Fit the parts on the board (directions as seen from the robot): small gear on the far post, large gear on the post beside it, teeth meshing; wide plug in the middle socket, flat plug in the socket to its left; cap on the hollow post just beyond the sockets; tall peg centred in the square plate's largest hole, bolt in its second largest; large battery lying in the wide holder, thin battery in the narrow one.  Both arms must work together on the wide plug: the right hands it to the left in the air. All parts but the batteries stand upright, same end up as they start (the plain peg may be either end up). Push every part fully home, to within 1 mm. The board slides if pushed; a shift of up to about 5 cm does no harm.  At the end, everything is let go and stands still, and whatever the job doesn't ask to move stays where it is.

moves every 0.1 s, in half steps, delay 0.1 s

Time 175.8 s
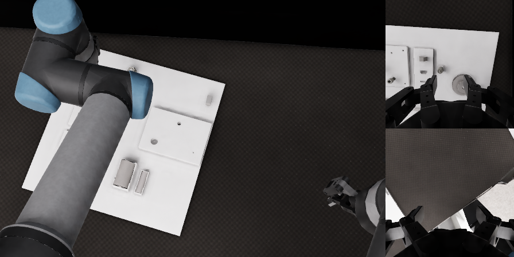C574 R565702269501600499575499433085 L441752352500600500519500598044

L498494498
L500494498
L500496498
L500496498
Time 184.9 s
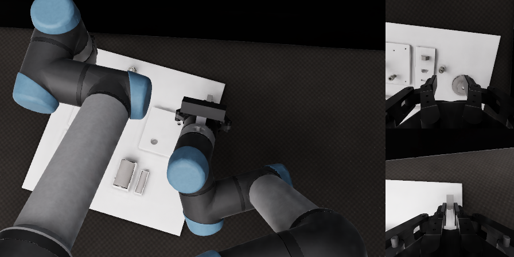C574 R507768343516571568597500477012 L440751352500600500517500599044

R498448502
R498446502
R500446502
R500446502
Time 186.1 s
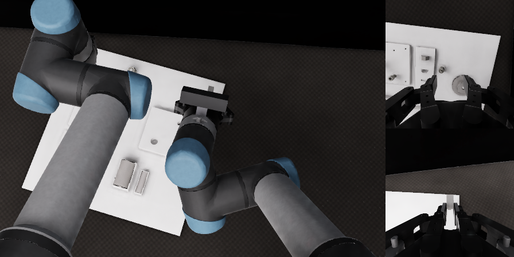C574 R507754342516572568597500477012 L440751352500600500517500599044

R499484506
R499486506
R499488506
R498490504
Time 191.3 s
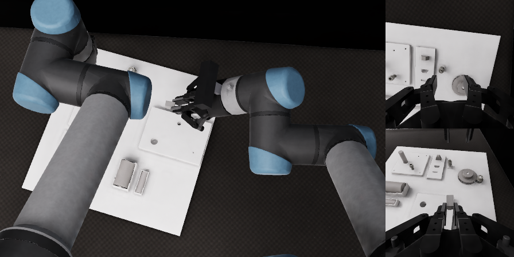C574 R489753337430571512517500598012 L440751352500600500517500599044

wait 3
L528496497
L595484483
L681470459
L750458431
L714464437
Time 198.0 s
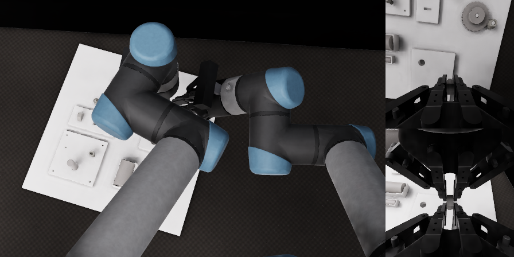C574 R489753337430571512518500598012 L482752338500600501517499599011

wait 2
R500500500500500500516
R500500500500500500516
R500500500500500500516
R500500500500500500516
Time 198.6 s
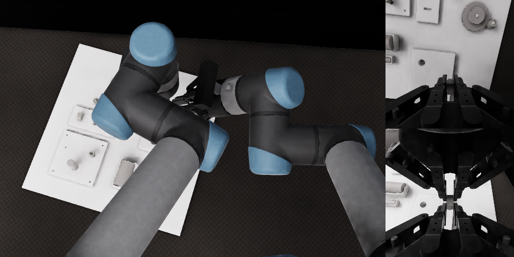C574 R489753337430571512518500598013 L482752338500600501517499599011

R500500500500500500514
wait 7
R510492499
R518484498
R518484498
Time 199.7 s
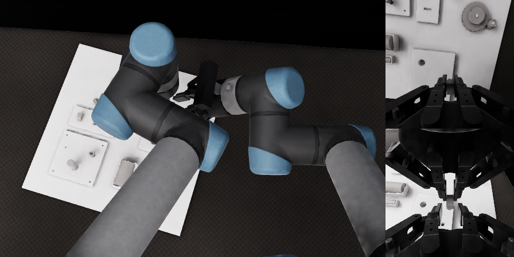C574 R489753337430571512517500598027 L482752338501600501517499599011

R522476495
R526472495
R522476495
R516482496
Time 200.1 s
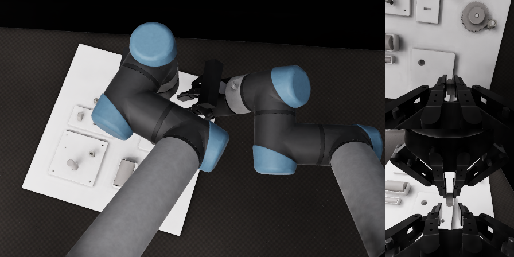C574 R492751337430571512517500598027 L482752339501600501517499599011

R510488497
R506492497
R502494498
R502494500
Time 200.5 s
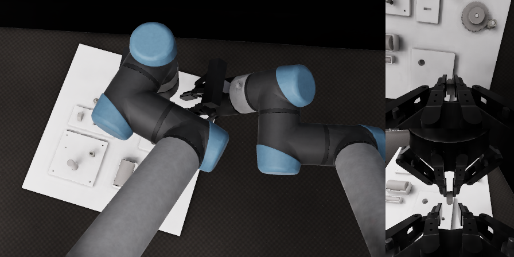C574 R493750337430571512517500598027 L482752339501600501517499599011

R500496500
hold
hold
hold
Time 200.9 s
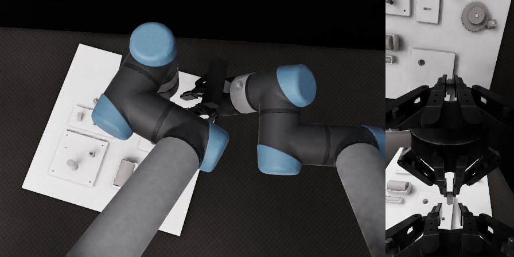C574 R493749337430571512517500598027 L482752339501600501517499599011

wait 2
R520496502
R571486504
R633472505500500498500
R685460499
R706452490
R681456485
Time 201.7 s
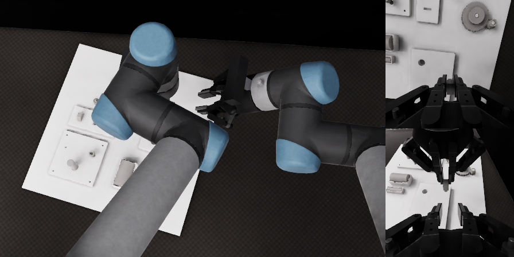C574 R509746337431571512518500598027 L482752339501600501517499599011

R629466487
R579478491
R542486495
R522492499
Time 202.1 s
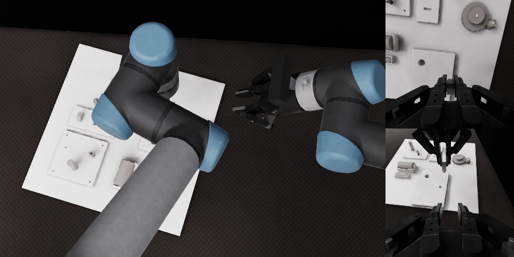C574 R525742335431571512518500598027 L482752338501600501517499599011

R508496501
hold
R496500502
R492502503
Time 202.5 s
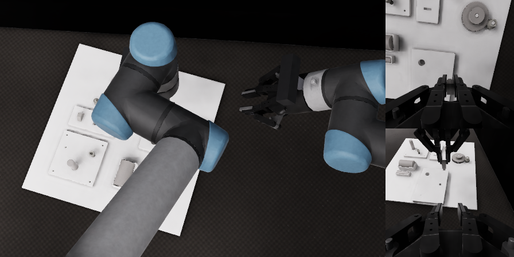C574 R527742335431571512518500598027 L482752338501600501517499599011

R492502503
R492502501
R494504501
R496504500
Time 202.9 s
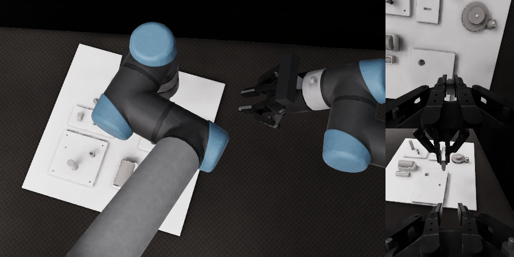C574 R526741336431571513518500598027 L482752338501600501517499599011

R498504500
hold
hold
hold
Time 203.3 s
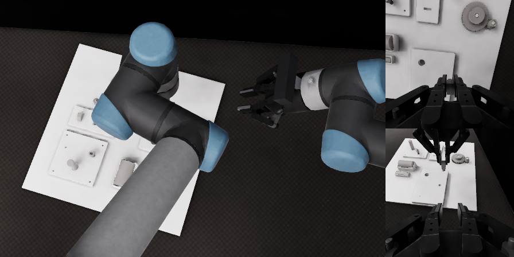C574 R525742336431571512518500598027 L482752338501600501517499599011

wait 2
L500500500500502500490
L496500500500506500490
L490502501500512502490
L482506502498520502490
L474508503498530504490
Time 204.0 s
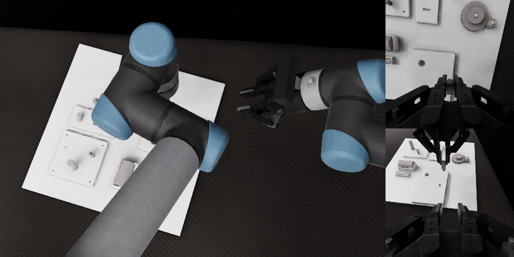C574 R525742335431571512517500598027 L482753338500600501520499598011

L466512504498538504490
L458516505498546504490
L452520505497554506490
L444522506497560506490
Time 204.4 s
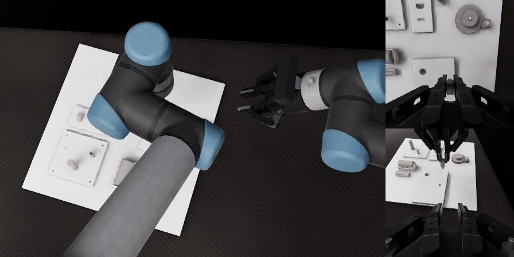C574 R526742336431571512517500598027 L478753339499600500536500593011

L440524505495568507490
L436526503493572507490
L432528502493576507490
L430530502491580507490
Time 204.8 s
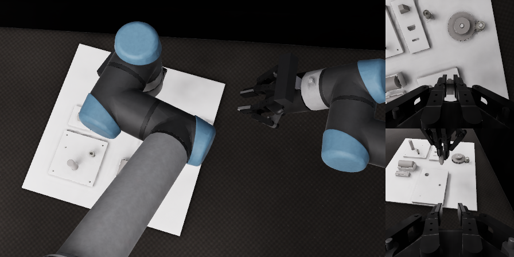C574 R526742336431571512517500598027 L471756340496600499561503579011

L428530500491582507490
L426530501491584507490
L425530499489584507490
L425530497489584505490
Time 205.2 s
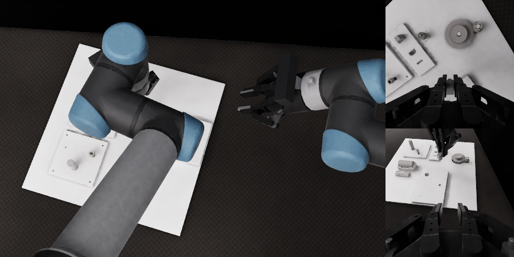C574 R526742336431571512517500598027 L461759340492600497586508550011

L425528497487582506490
L427528494487580506490
L431526494486578504490
L433526494486574504490
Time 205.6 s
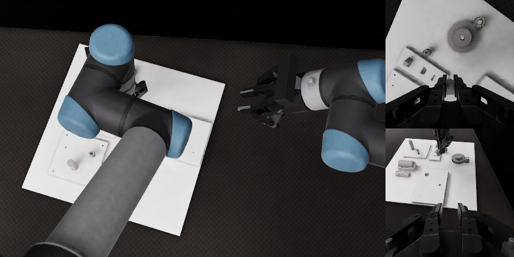C574 R526742336431571512517500598027 L454762339490599496597511521011

L437524493486570504490
L443524492486564502490
L447522494488558501490
L455520493488550501490
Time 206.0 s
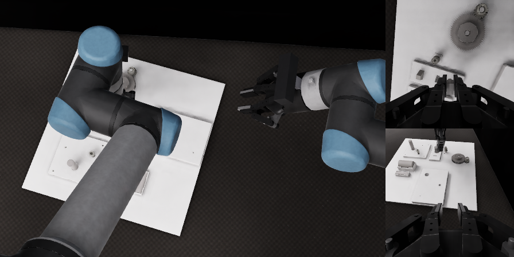C574 R526742336431571512517500598027 L447764338487599494599512492011

L461516494490542501490
L469514495492534501490
L475512497494524501490
L484510498496516500490
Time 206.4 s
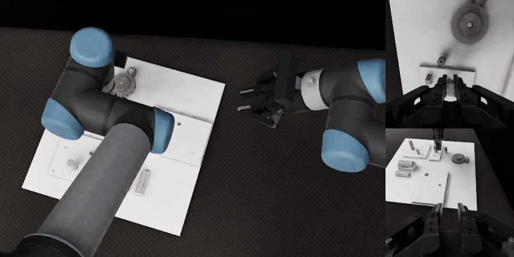C574 R526742336431571512517500598027 L442765338486599493596512474011

L490508497498508500490
L494506499
L496504498
L496504500
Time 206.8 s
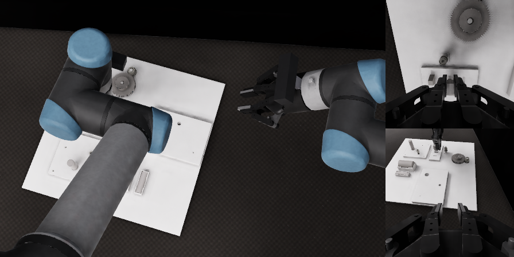C574 R526742336431571512517500598027 L442766338485599492595512471011

L498504500
hold
hold
hold
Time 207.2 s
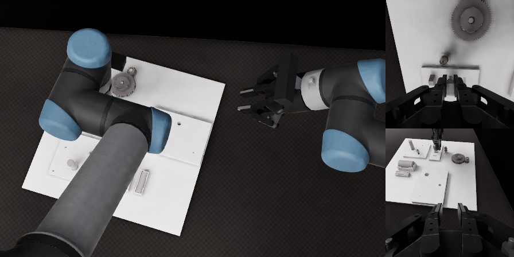C574 R526742336431571512517500598027 L441766338485599492595512471011

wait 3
L500502500
L500504500
L500506500
L500508498
L500508498
L500508500
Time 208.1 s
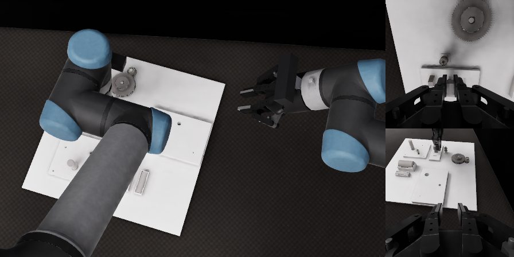C574 R526742336431571512517500598027 L441767338485599492595512472011

L500508500
L500506500
L502506500
L502506500
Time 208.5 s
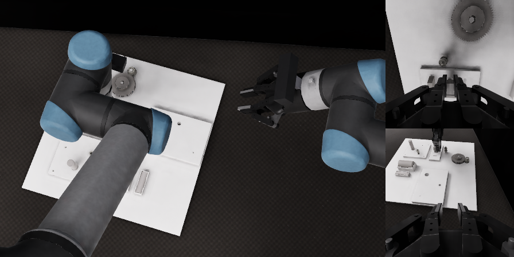C574 R526742336431571512518500598027 L441768338485599492595512472011

L504504502
L504504502
L506504501
L506506503502502498490
L506506503503502494490
L504506502505502491490
L502506500507502487490
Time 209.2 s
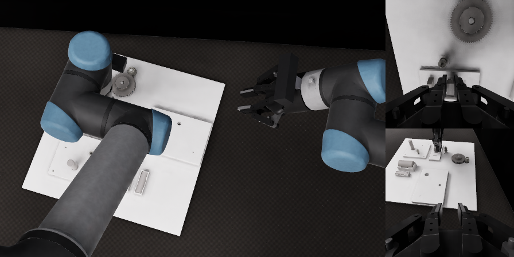C574 R526742336431571512518500598027 L442769338487599493595511472011

L500504498507500487490
L500502500507500489490
L500498500505500491490
L500496500504500496490
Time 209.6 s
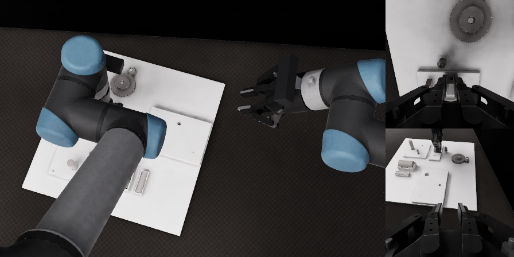C574 R526742336431571512518500598027 L441770338491599496596507472011

L502496502
L502494502
L502494502
L502494502
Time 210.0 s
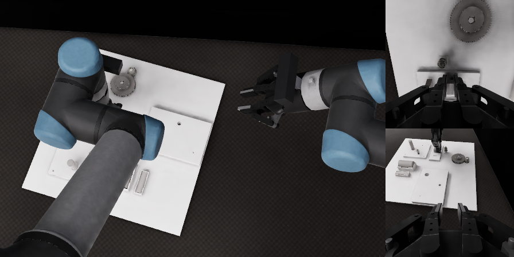C574 R526742336431571512518500598027 L441770338492600496596507472011

L502496500
hold
hold
hold
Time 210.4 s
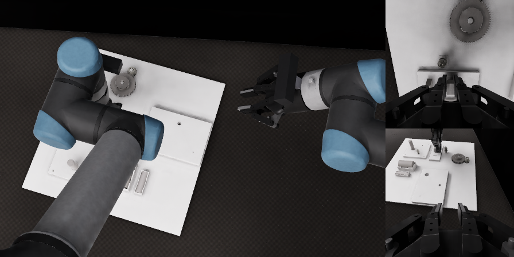C574 R526742336431571512518500598027 L442769338492600497596506472011

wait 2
L498504500502500496490
L498506500503500492490
L496506498507500487490
L496508498508500483490
L496506498507500487490
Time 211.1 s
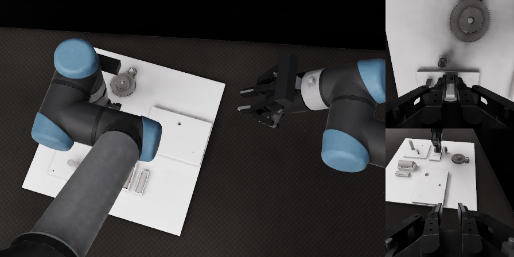C574 R526742336431571512518500598027 L441770338496600498596504472011

L498504500505500489490
L498502500503500494514
L498502500502500496513
L498498500500500498513
